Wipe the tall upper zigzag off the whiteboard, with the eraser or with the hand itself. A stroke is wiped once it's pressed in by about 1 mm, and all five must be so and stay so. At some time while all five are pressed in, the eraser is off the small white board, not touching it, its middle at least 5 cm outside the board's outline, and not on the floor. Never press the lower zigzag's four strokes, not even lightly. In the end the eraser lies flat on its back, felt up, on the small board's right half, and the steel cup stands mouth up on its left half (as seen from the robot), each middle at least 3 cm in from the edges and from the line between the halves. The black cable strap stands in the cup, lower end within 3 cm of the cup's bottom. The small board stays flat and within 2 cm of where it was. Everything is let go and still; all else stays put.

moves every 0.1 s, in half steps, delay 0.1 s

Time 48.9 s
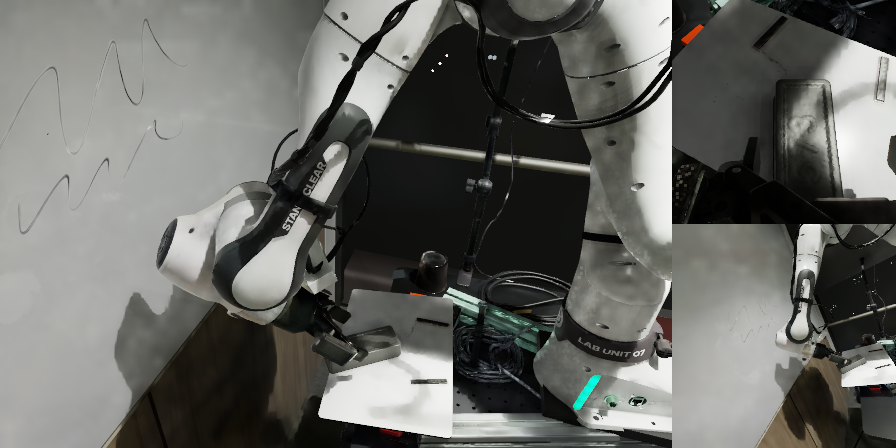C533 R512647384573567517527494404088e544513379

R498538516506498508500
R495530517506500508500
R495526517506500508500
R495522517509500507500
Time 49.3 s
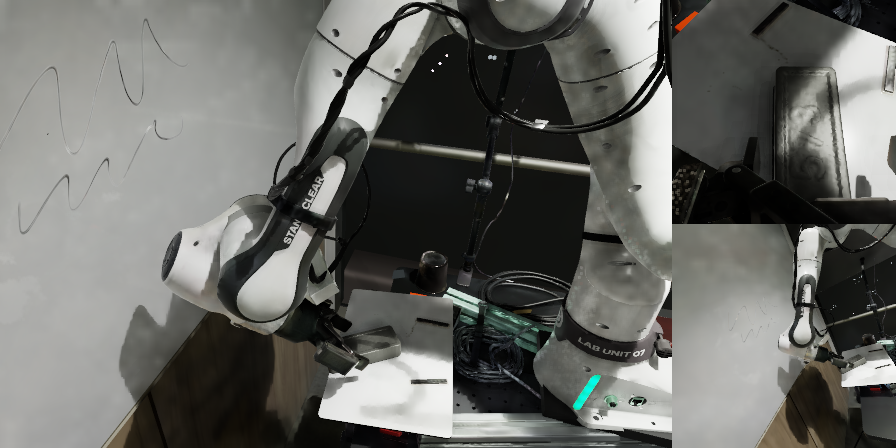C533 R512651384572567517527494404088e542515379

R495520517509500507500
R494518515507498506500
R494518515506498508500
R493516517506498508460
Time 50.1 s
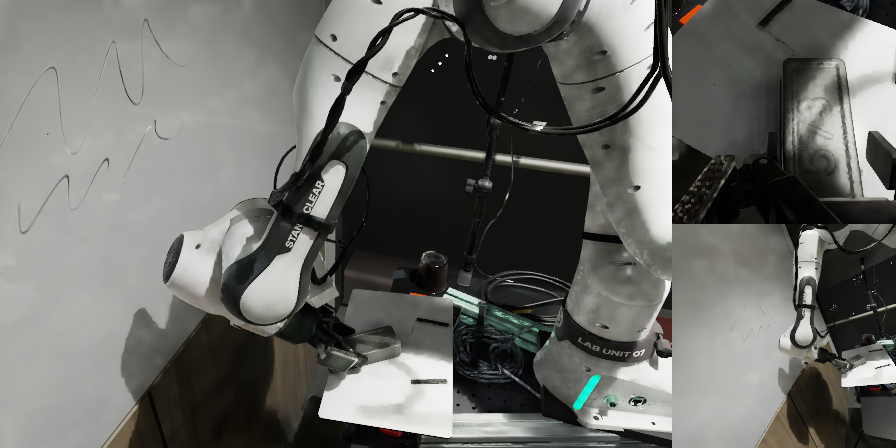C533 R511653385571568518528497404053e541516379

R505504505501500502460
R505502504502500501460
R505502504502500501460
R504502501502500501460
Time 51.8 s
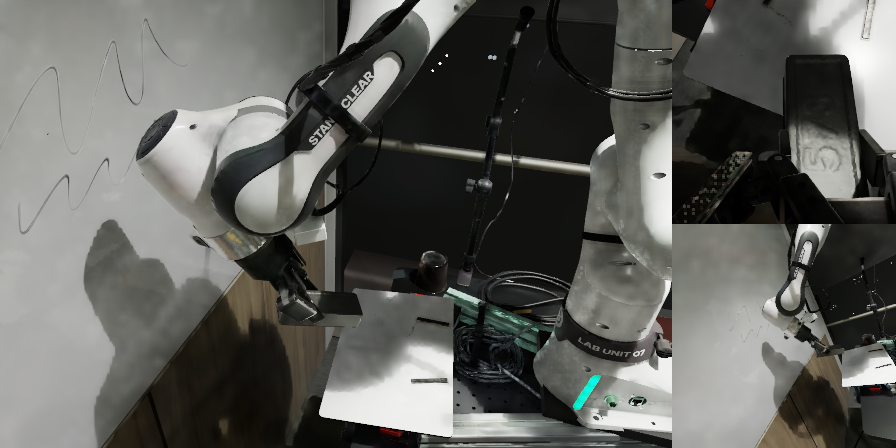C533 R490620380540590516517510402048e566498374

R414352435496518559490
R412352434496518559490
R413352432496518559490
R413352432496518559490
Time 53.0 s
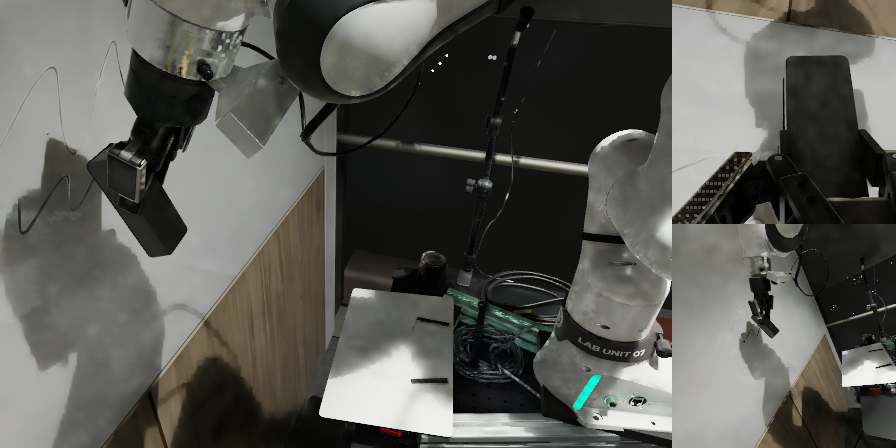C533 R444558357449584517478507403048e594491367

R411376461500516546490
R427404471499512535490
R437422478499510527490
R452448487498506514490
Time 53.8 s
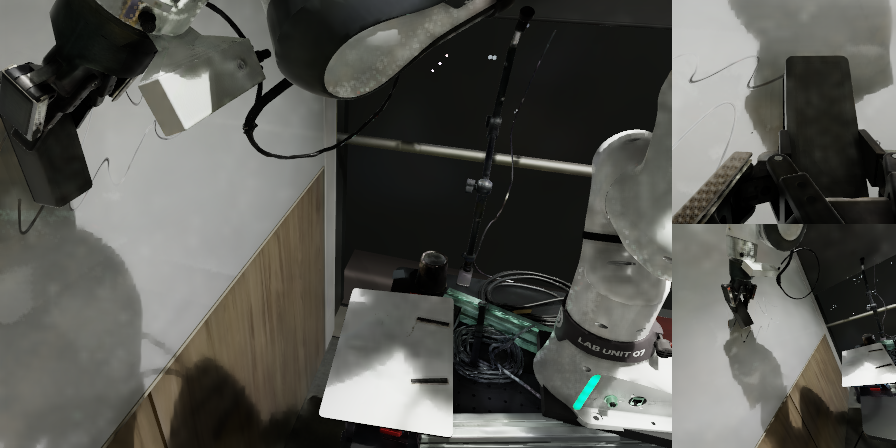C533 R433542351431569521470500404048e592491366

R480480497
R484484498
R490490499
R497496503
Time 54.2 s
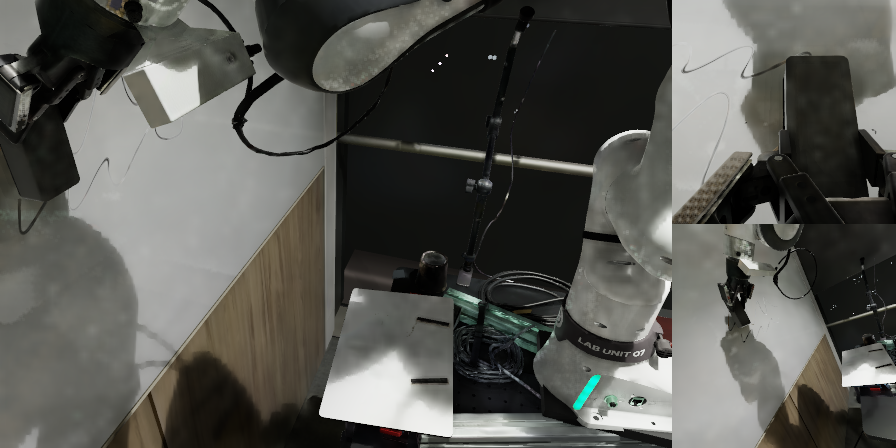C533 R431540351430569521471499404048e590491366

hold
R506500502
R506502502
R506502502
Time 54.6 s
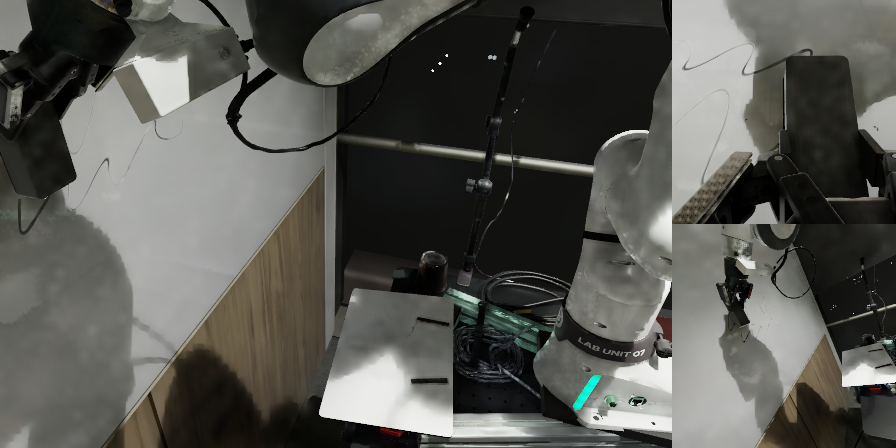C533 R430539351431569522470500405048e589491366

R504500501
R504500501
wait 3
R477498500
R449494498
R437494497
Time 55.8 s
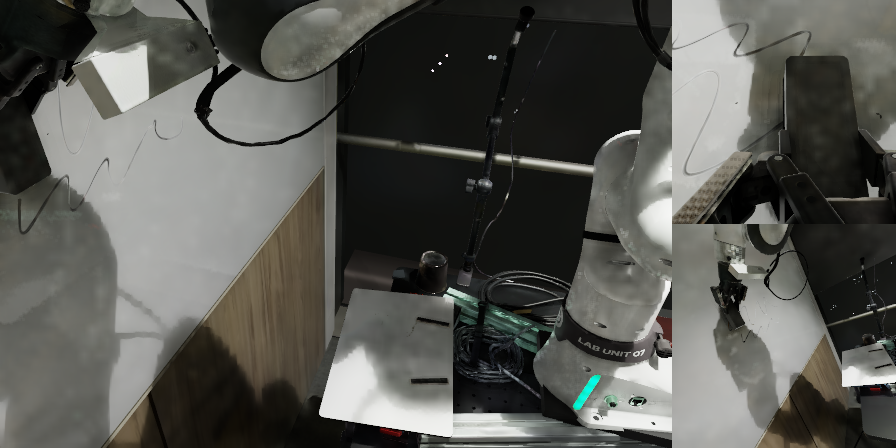C533 R422538351431569522470501405048e582493368

R491498547
R510498582
R524498602
R533498628
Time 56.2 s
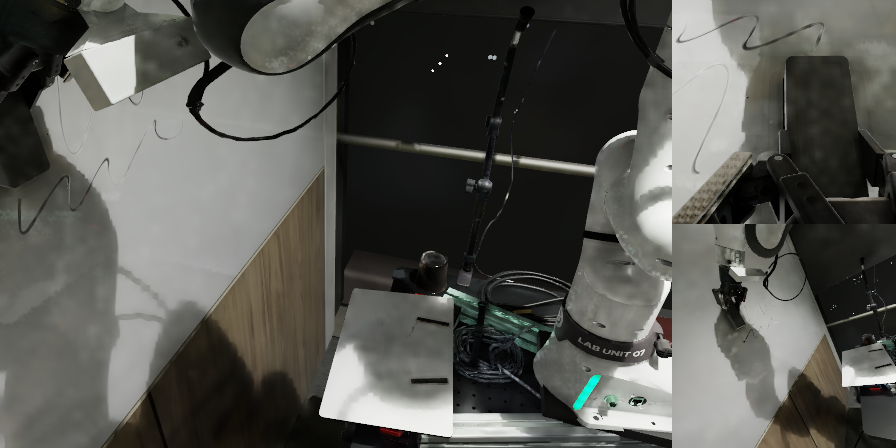C533 R422539358433570523470502405048e582493369

R539498644
R543498653498500506490
R543498653498502508490
R541498651498500508490
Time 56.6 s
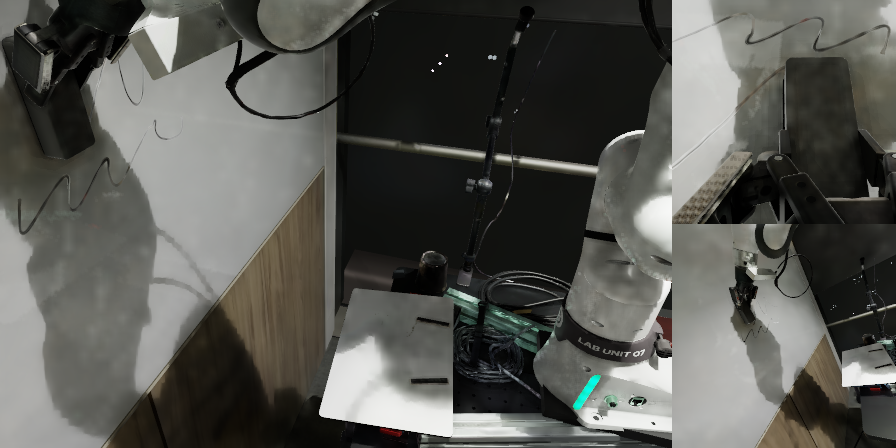C533 R427539374433571523469502405048e588492369

R540498648498500508490
R540496646498500508490
R539496644498500508490
R539496642498498508490
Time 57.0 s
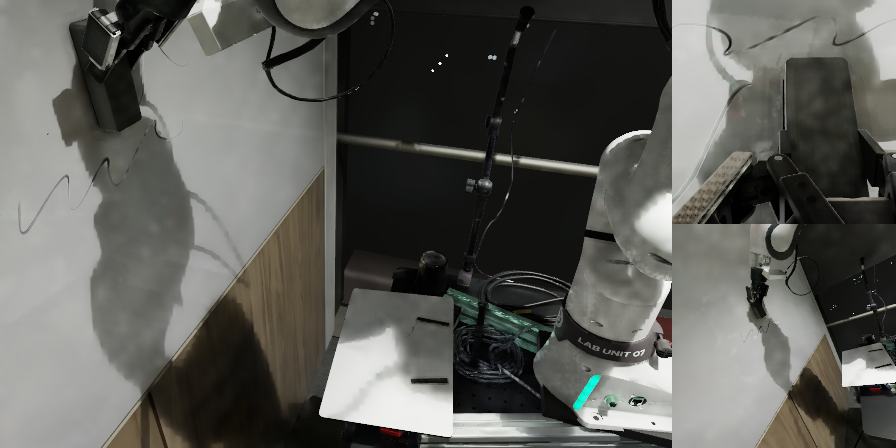C533 R435539397434571523469502405048e594491370

R538496639498498508490
R537496637497498510490
R536496632497500510490
R530498616497500510490
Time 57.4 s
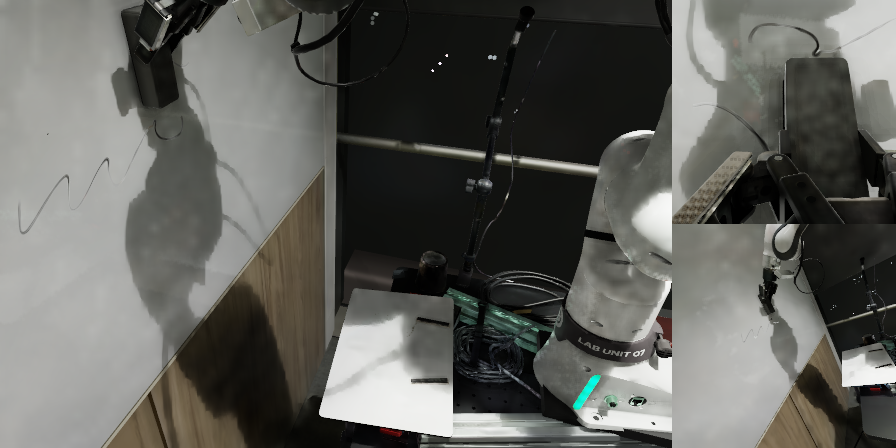C533 R441539417434571523469502405048e597491372

R527498603498498508490
R539498569500498508490
R555498540500498508490
R569498505498498508490
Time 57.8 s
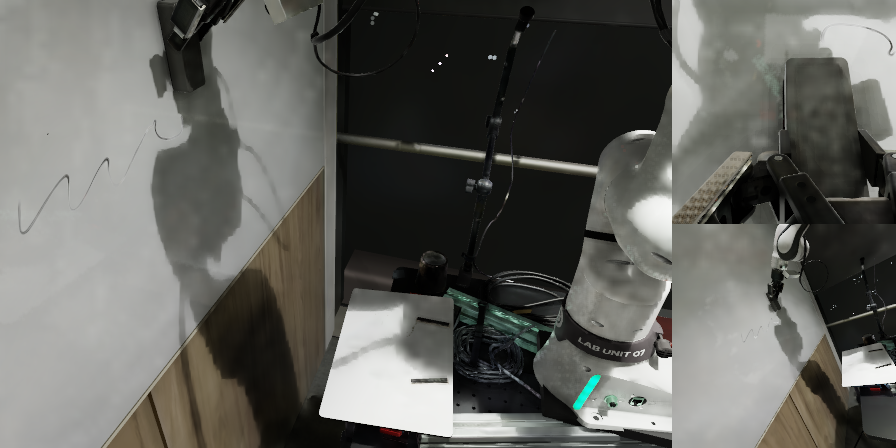C533 R446539431434571524468502405048e599491374

R583498484498498508490
R579498476498498508490
R573500477498498508490
R552504485498498508490
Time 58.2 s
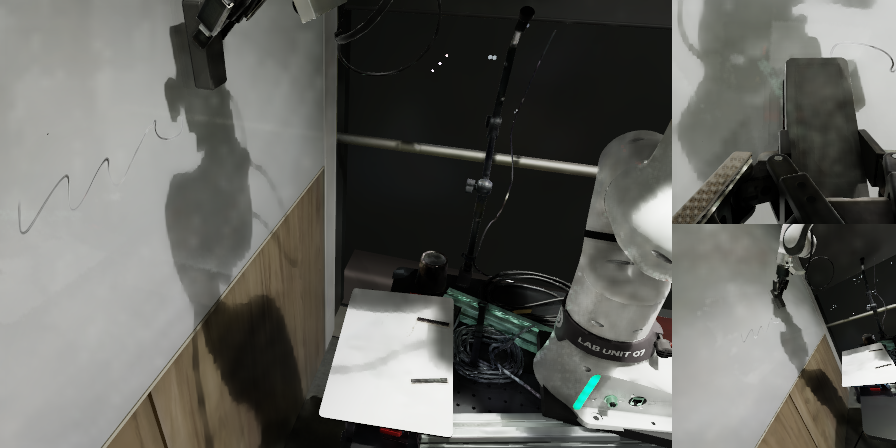C533 R456538430433570523469502405048e607491372

R533506493498498506490
R517506499
R508506502
R505504504
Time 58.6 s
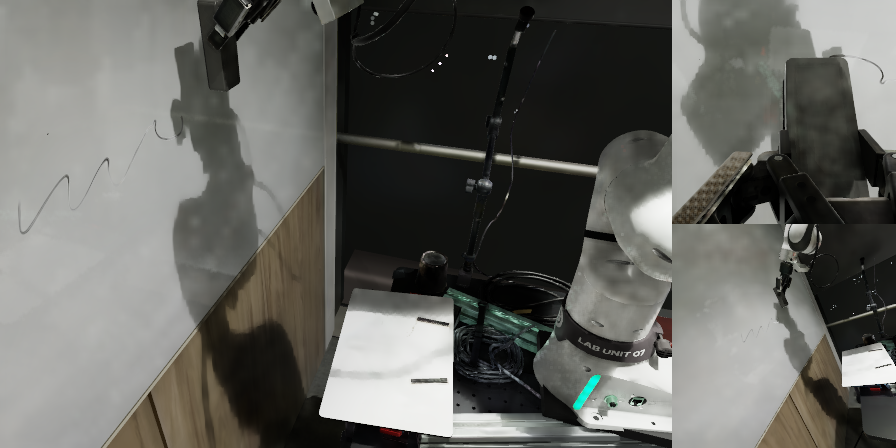C533 R460538428433570523469502405048e612492371

R503504503498500506490
R504502501498500506490
hold
R501498496
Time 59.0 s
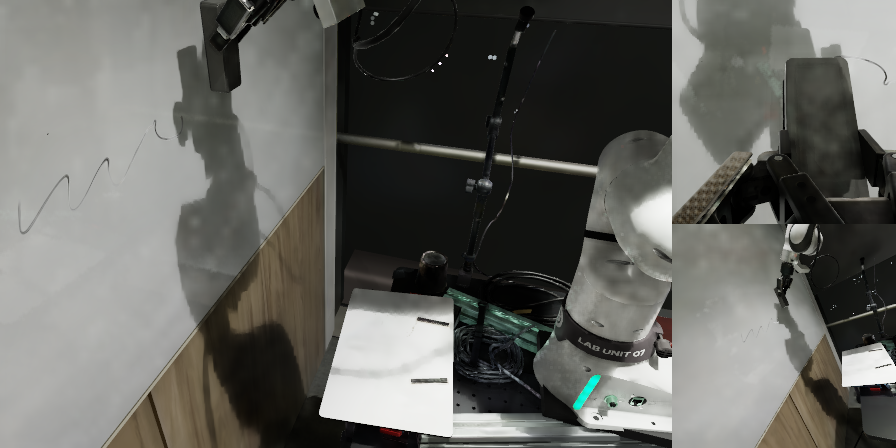C533 R460539429432569523469501405048e612492371

R501496498
R499498498
hold
hold
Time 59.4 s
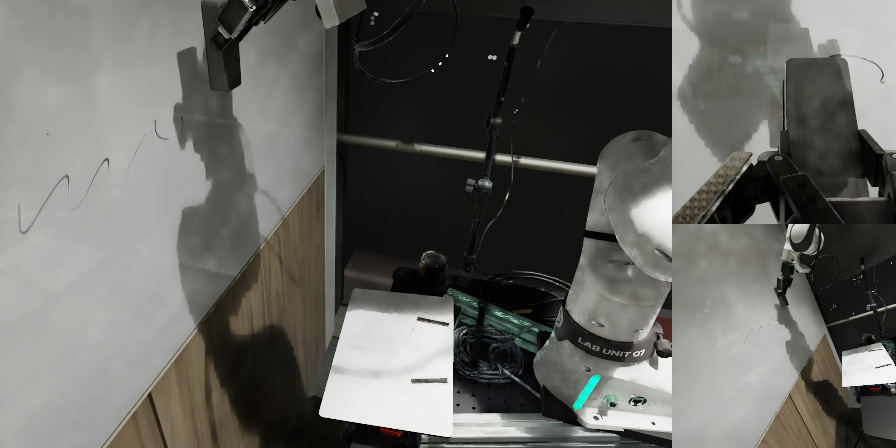C533 R460538429431569523469500405048e613492370

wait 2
R505526489495512495490
R513554477491526487490
R515554477491528487490
R522568475490534483490
R527576476489540478490
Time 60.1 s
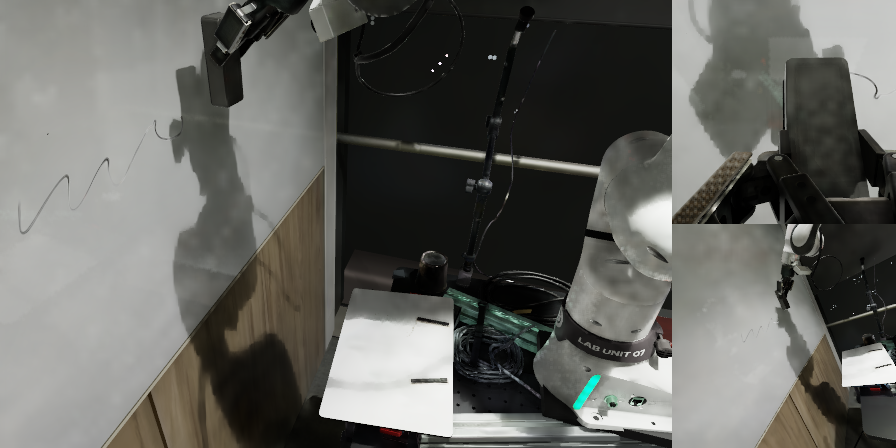C533 R461545424436572525461497408048e612492367

R525562484491536481490
R526566482491540481490
R528572481491544479490
R524560488493538481490
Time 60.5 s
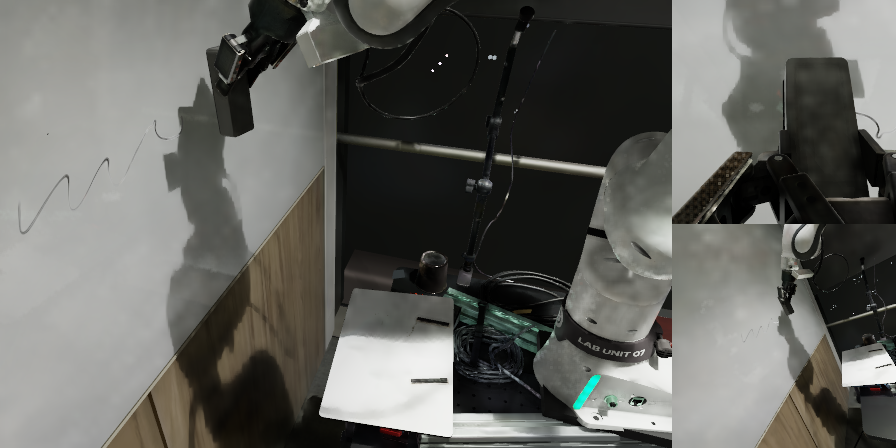C533 R464555419447579530446496416048e610492363

R525566486493540481490
R527572485491542479490
R523560492495538482490
R522564487495538482490
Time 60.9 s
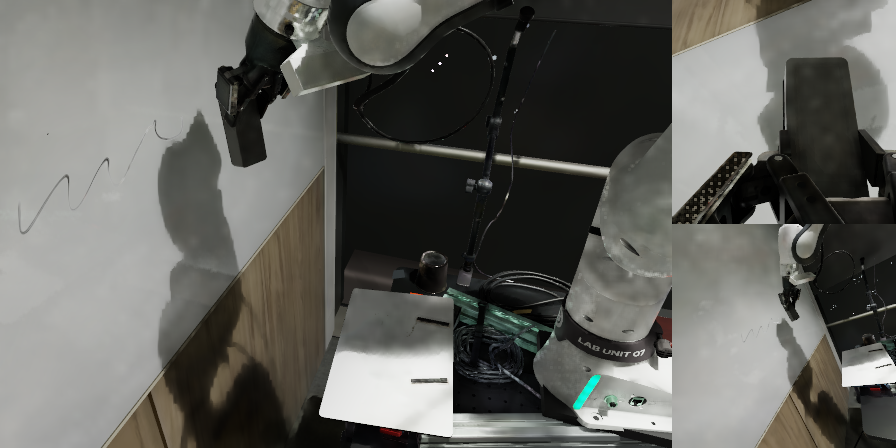C533 R467566414459585533433496426048e607492361

R525568484495540482490
R524556490496536484490
R527560487500534485490
R533564484501534488490
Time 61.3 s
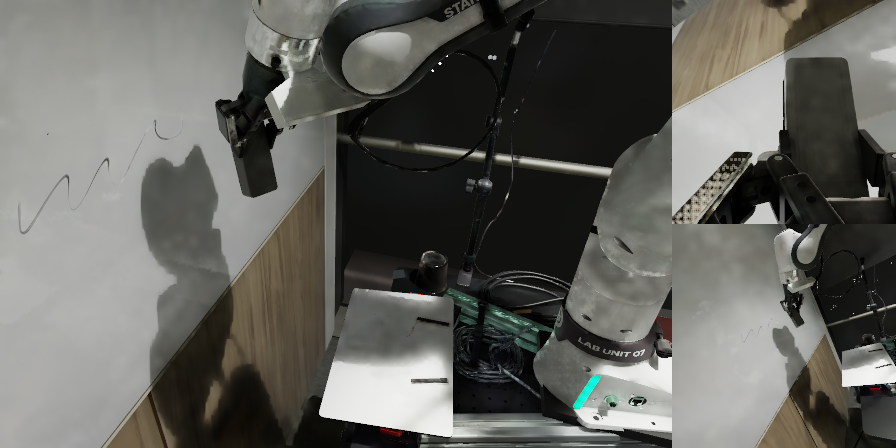C533 R470575409469589534423498436048e604492360

R533558486503530488490
R538562482505528491490
R545562481508526494490
R547560482508524494490
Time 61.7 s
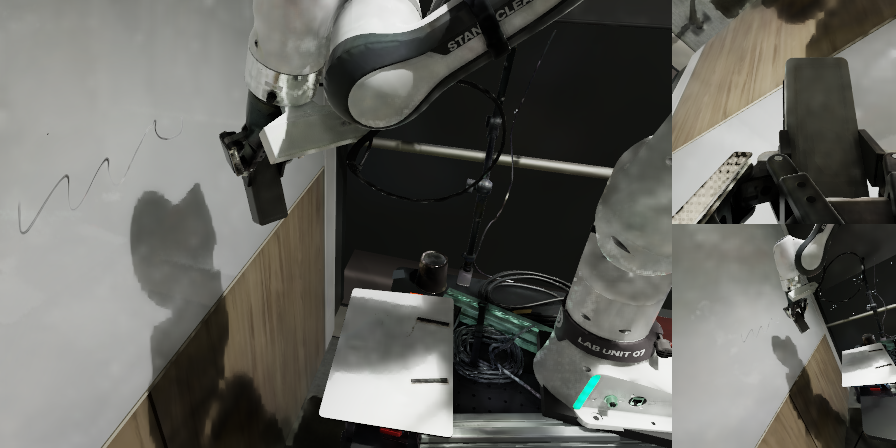C533 R474584405476590536417500444048e602492359

R552560479511522497490
R553558480515518500490
R556556478518516503490
R558554477521514508490
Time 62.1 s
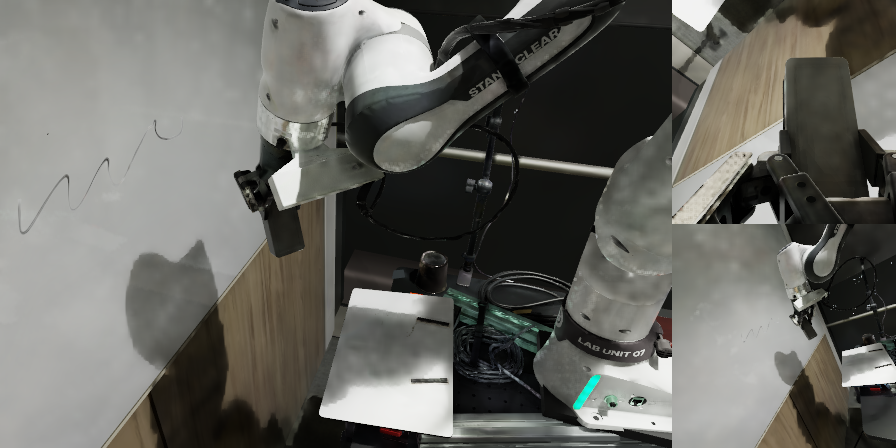C533 R482596398481590540413504451048e603492356

R560554477522510510490
R562554478522510510490
R548534493520508510490
R546534492520508510490
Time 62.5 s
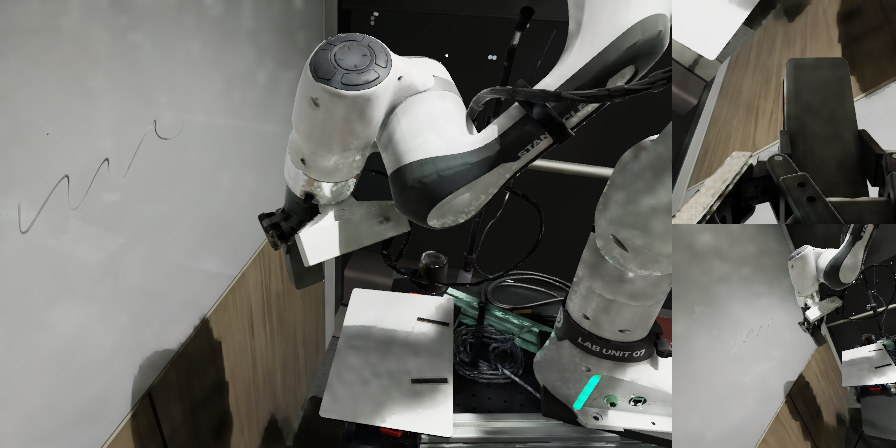C533 R490606391481587546412505453048e606494352

R546536490522506510490
R550546483522506512490
R540534490518506511490
R542534491520504512490
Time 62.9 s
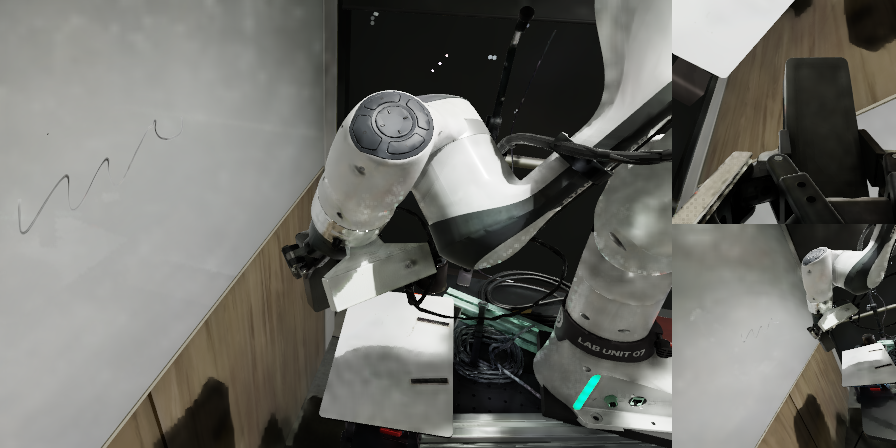C533 R497613386479583551411505455048e610496346

R541536488520504512490
R547546480522504512490
R534534489520504512490
R532538490520504512490
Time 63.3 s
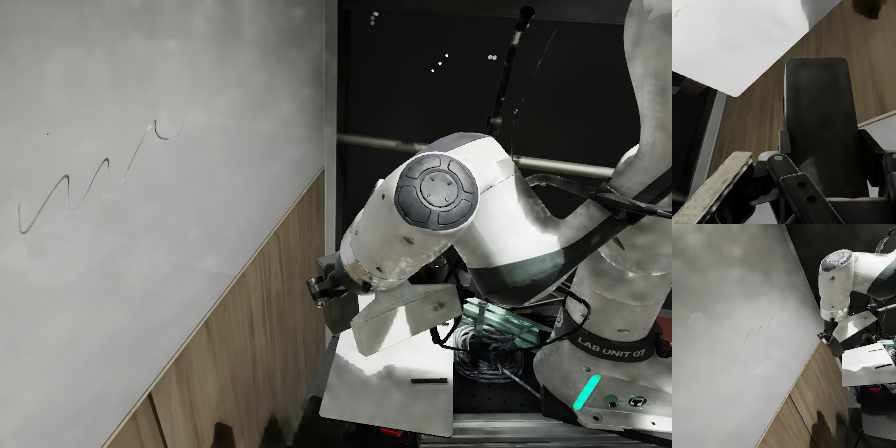C533 R505621381477579557411506456048e612498341

R530544490517504513490e494516463
R533554484517504513490e482514462
R526560489514504510490
R517564492510502507490
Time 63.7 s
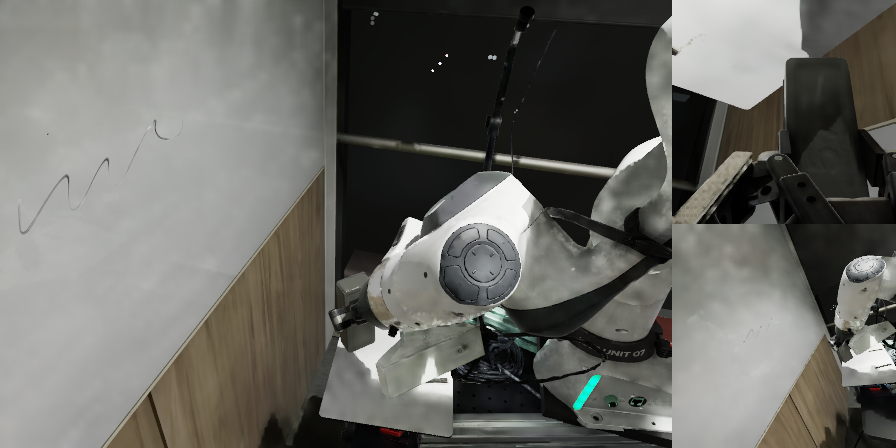C533 R511629378474573563410506457048e611500336

R502558499505502505490
R496552501
R492540500
R488530497
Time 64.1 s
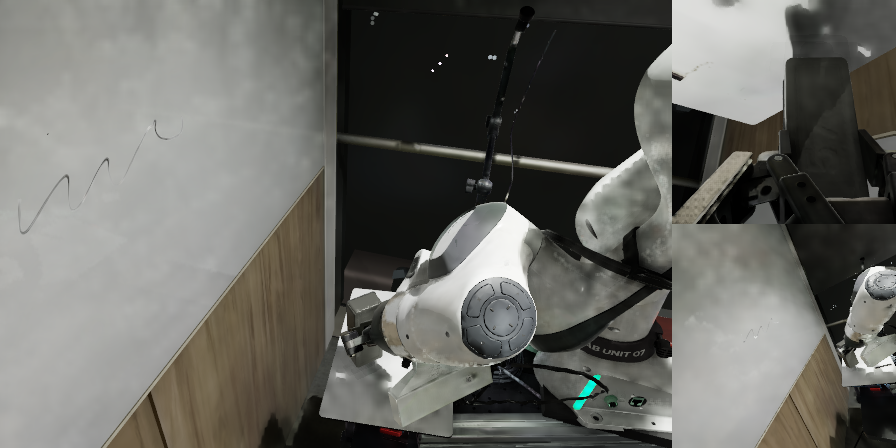C533 R513637379474572565410506457048e606502331

R485520494
R482514491e463496504
R480508490e467494507
R482506491
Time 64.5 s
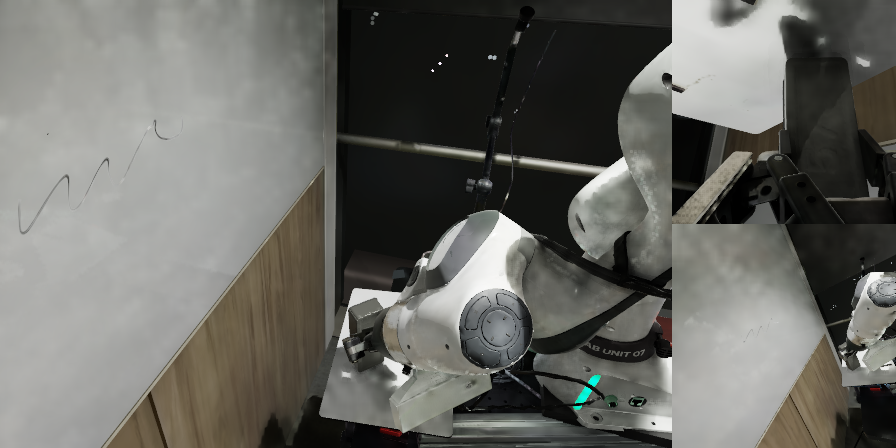C533 R514639379474571565410506457048e603503330

R482506489
R482504491
R482502491499502504540
R482500491501502504540
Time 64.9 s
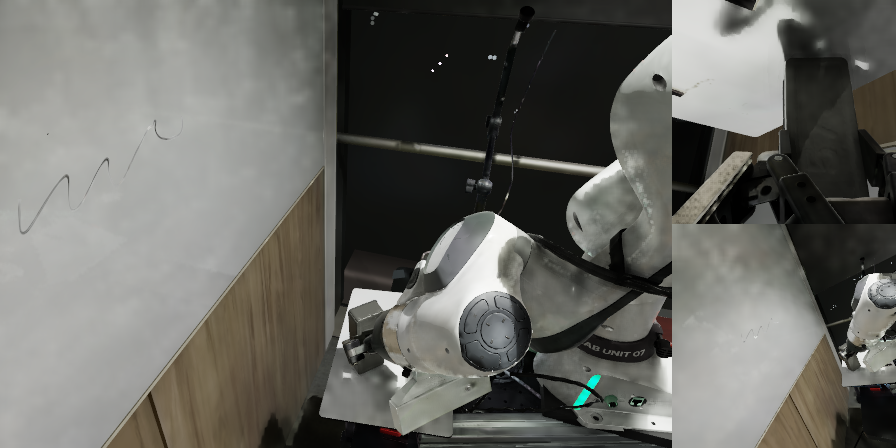C533 R514640379474572565410506457048e601502330

R482500491501502504540
R482500491501502504531
R485498496501502504522
R490498499499502502512
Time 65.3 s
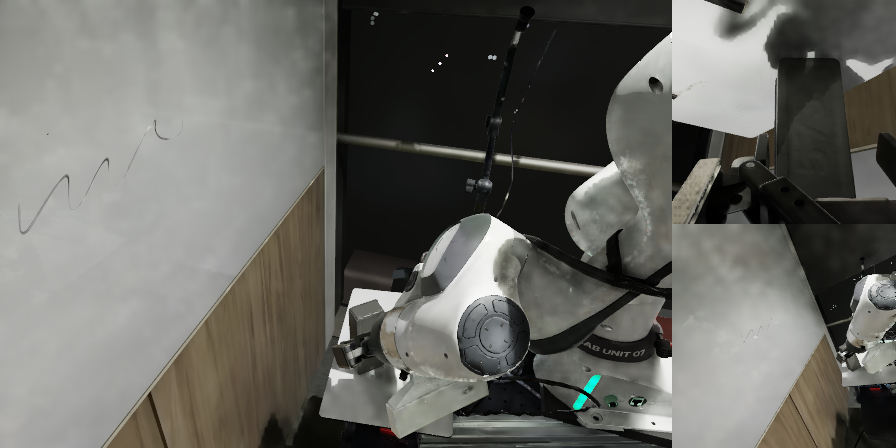C533 R512640378473571565410504457085e600502330

Re493494510
hold
hold
hold
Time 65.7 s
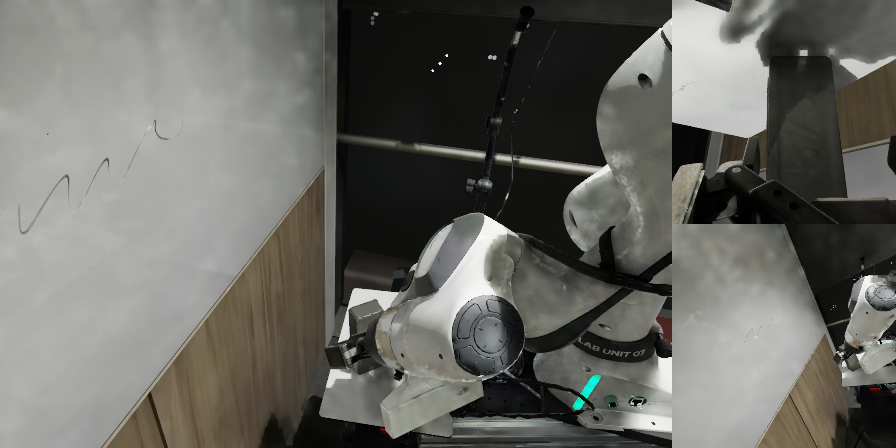C533 R511640378473572564409504458088e599502331

hold
hold
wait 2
R502496501487500494500
R502494501473500486500
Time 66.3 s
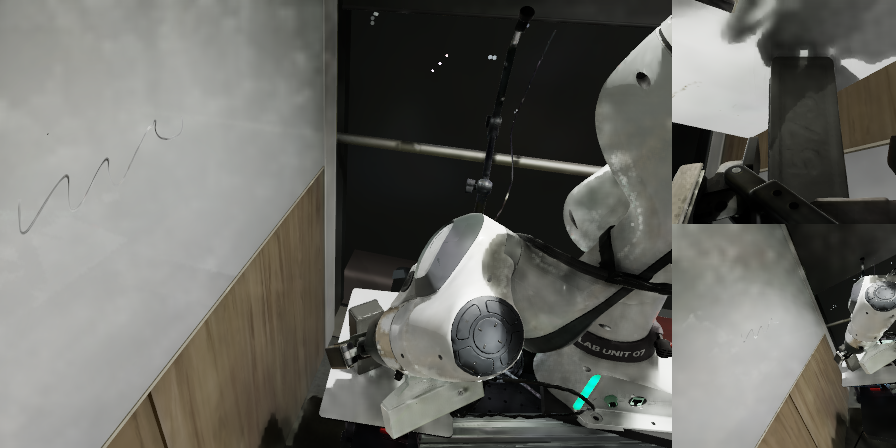C533 R511640378474572564409504459088e598500334

R504496499460500481500
R512506493449500473500
R520516487443500472500
R520518481442498471500
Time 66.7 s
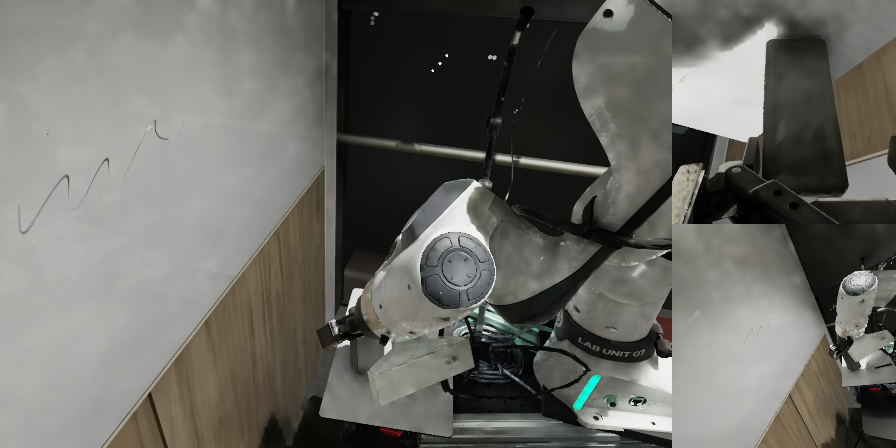C533 R509636380480582554408504460088e598496344

R518514480443496474500
R512510478444496476500
R510506480446496479500
R505502483446496479500
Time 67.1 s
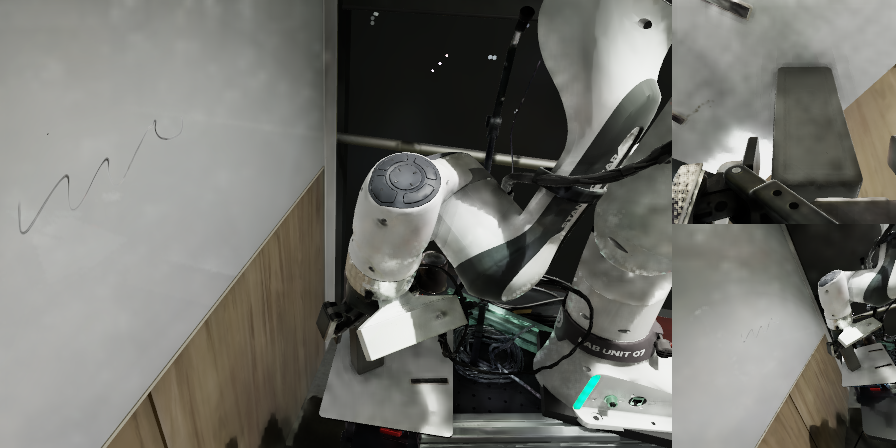C533 R511638380493595529408506460088e596492358

R502498486448496479500
R497496487448498479500
R494496486448498479500
R492498485448498479500
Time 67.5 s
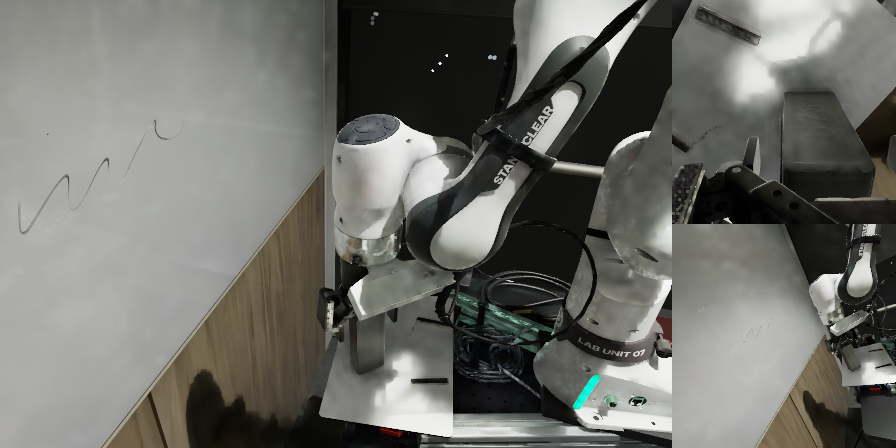C533 R513638379506600501409506460088e593491367

R490500485447498481500
R487500486447500481500
R485502486447500481500
R484502489447500481500
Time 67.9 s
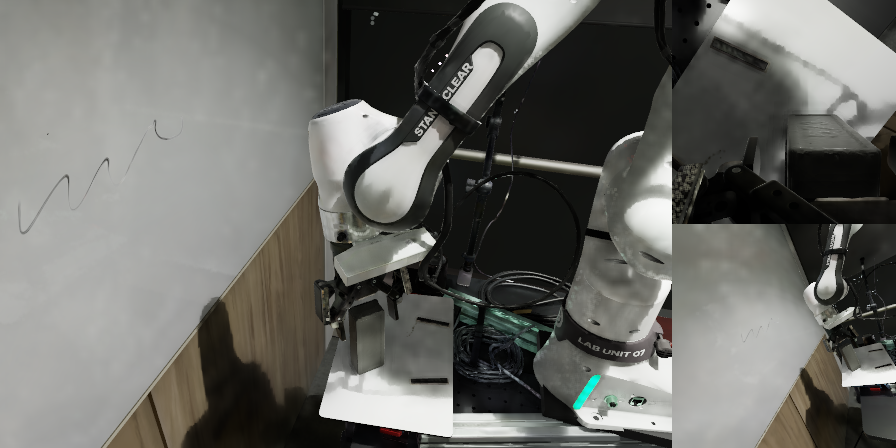C533 R514638378516597480409507459088e587492372

R482504491445502481500
R481506493445502483500
R479506494445504483500
R479506494445504483500
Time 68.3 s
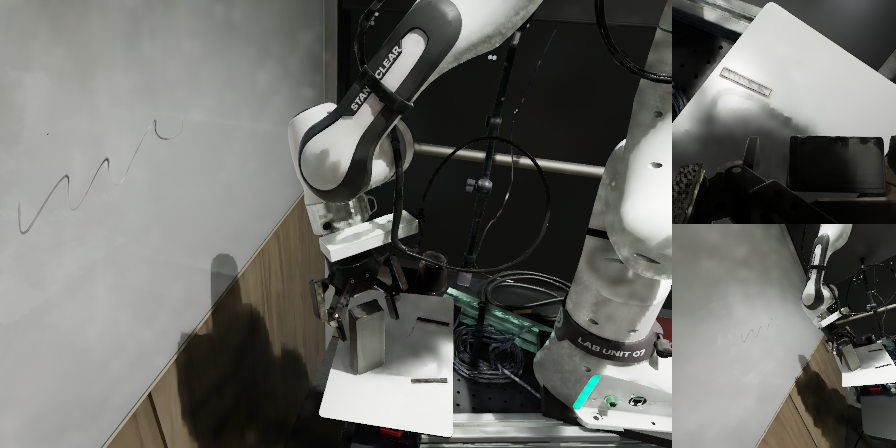C533 R515638378528585455410508458088e575495381

R477506494445504483500
R474506495447504483500
R474508495446504485500
R472508494446506485500
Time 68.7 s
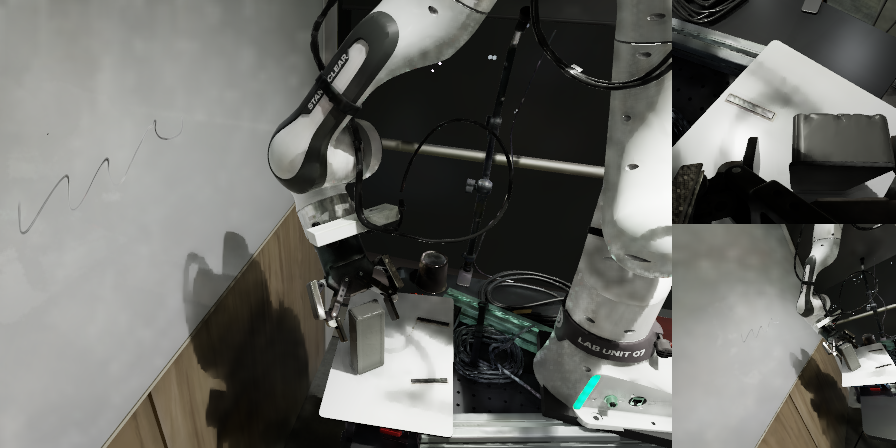C533 R516638377536569438410508457088e564501389

R472508496444506484500
R472506496445508483500e412590569
R471506498447508483500e417596566
R471508498447508483500
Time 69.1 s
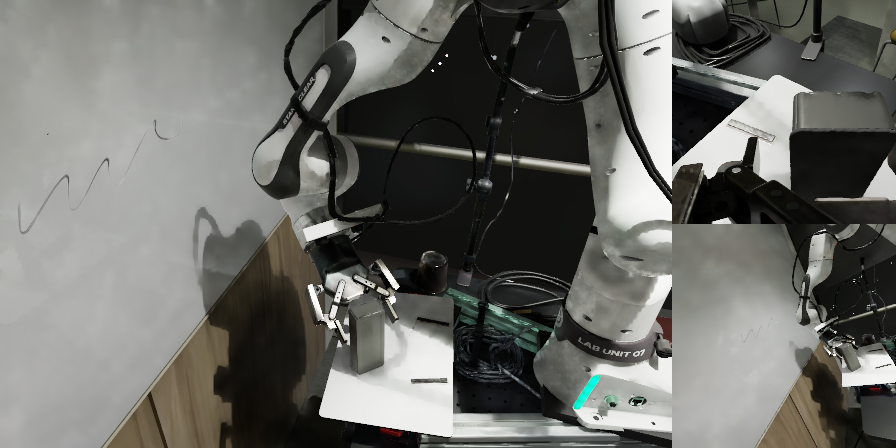C533 R516639377542544421410508457088e552512401

R469508498461506491500
R469506500476506497500
R471502500487506503500
R474492497492504506500
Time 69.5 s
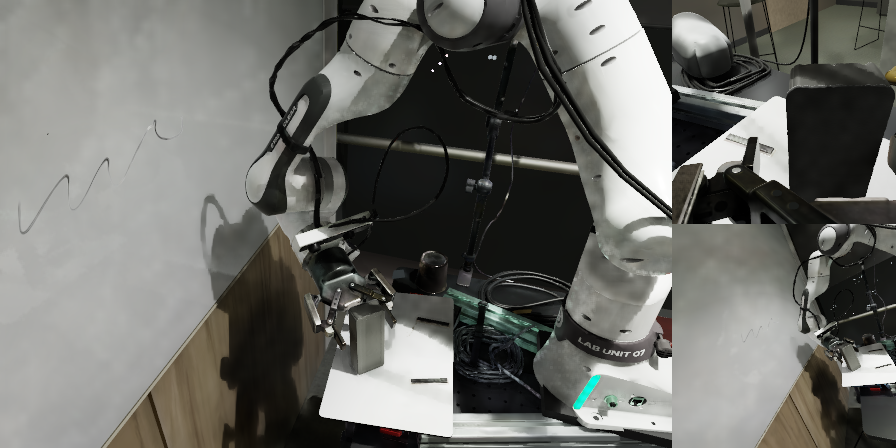C533 R516641377544529415411508456088e545522407

R474488497496504507500
R476488495496506507500
R483492495496504505500
R493496496
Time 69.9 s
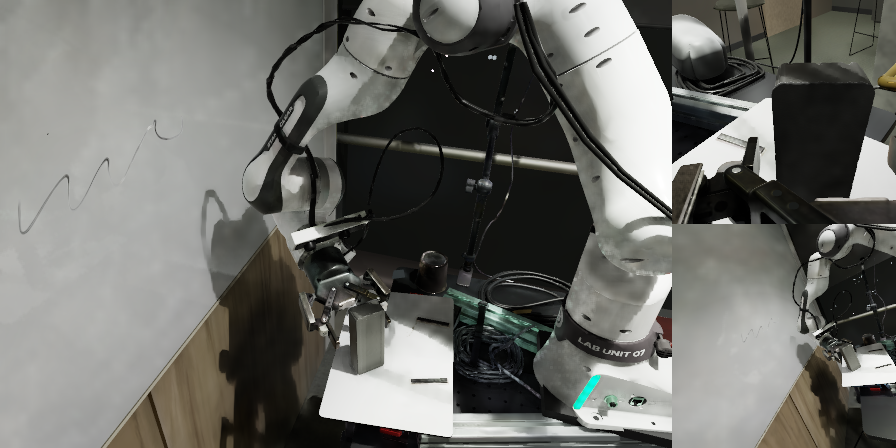C533 R513640377542528414410505457088e545523407

hold
hold
hold
hold
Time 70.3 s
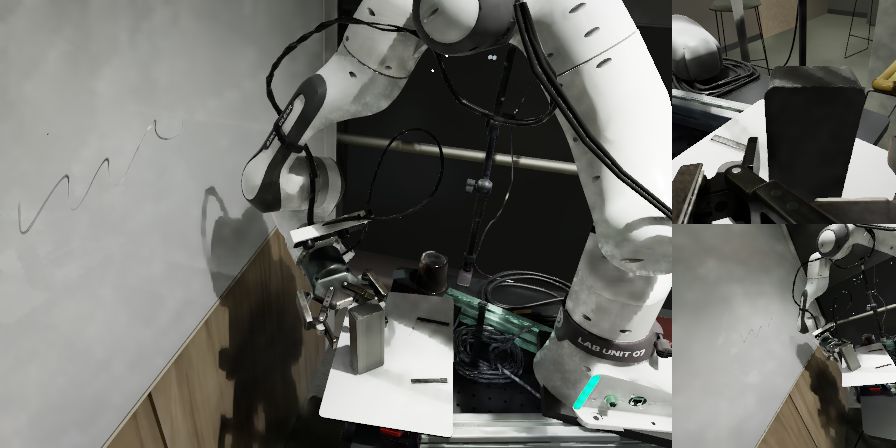C533 R512640377542528413409504458088e545523407

R505500504
R508500508
R509498511502498501500
R509498513
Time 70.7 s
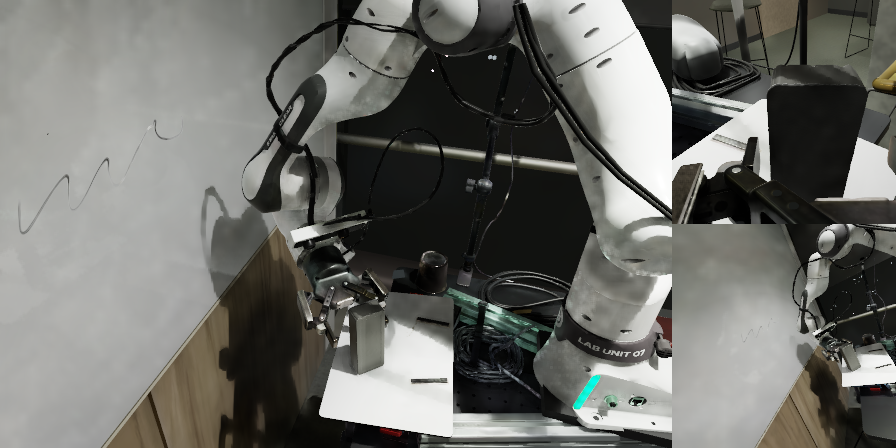C533 R513640377541528413409504458088e545523407

R509498511
R510498509
R508498508
R508498508
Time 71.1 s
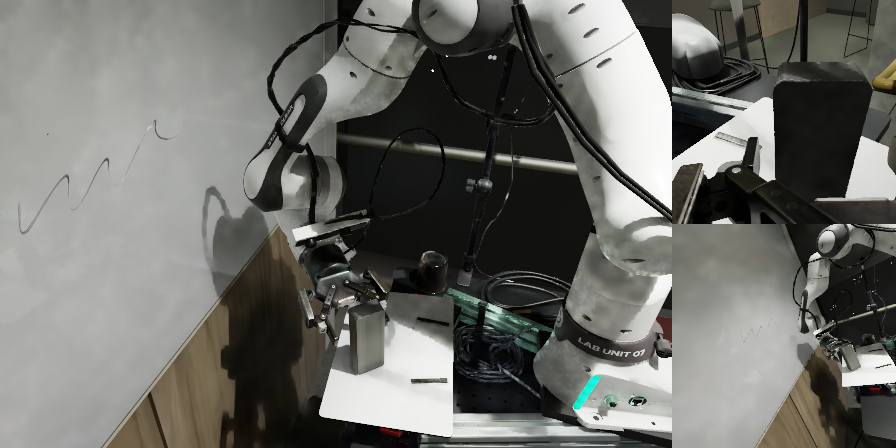C533 R513640378541528413409504458088e545523407

R509498507500496500460
R509498507500496500460
R507498506502496499460
R507500506502496499460
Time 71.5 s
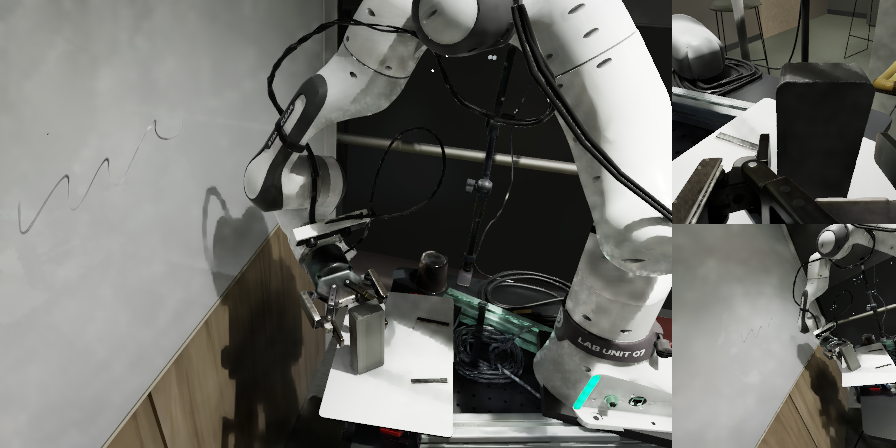C533 R514640378542528413410504458063e545523407

R503498505502498501460
R501498502500498500460
R499498502500500500460
R500500500500500500460
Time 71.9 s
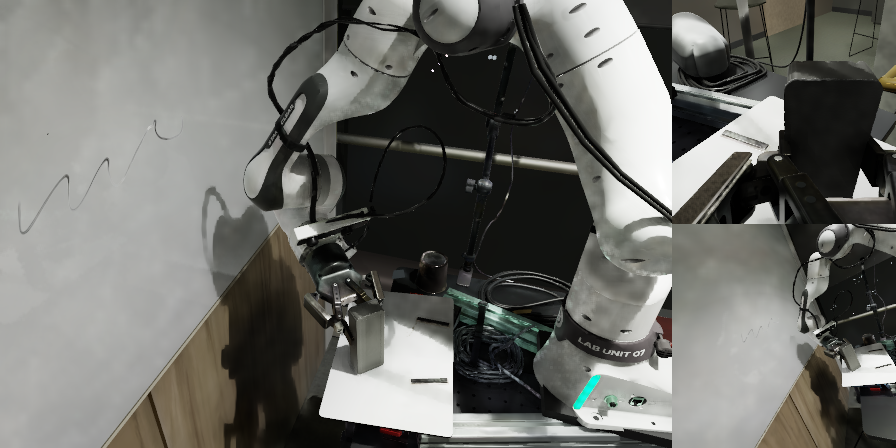C533 R514640379543528414410504456049e545522407

R498500499500500500460
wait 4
R498482499516506500490
R498464501531510502490
R502464507547514503490
